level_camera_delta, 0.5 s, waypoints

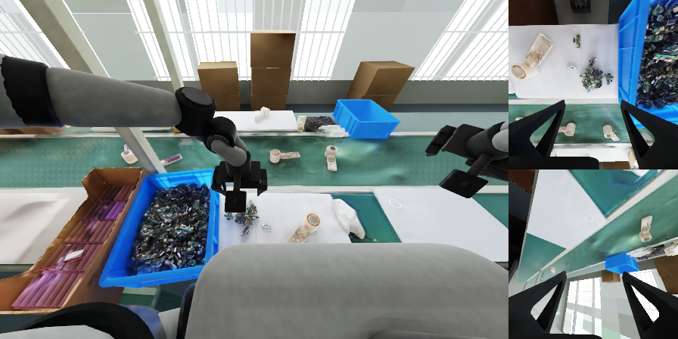R 489 255 275, 41 81 42, -71 0 70, 89. L -36 356 254, 0 100 0, -100 0 1, 89. Base. Camera 553, 0 72 69, 100 0 0

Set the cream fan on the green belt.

R500500500501499501500 L500499501501501501499 B519497500
